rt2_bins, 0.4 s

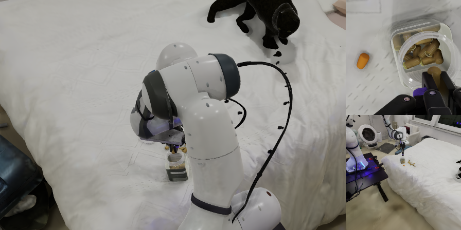R 543 -113 136, 1 -16 -99, 66 74 -11, 9. Camera -607 420 1454, 67 -31 -68, -42 -91 0

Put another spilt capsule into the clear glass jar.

0 128 131 128 128 128 128 254
